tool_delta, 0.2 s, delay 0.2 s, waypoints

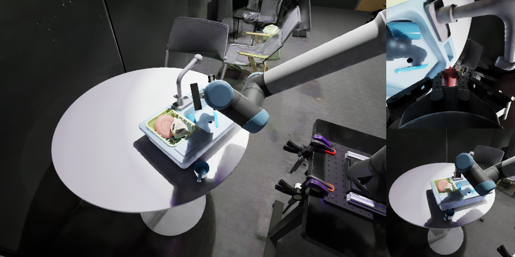R 81 479 635, 5 58 81, -19 -79 58, 33. Camera 658, 0 74 67, 100 0 0

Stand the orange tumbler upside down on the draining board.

R582420407495496425467
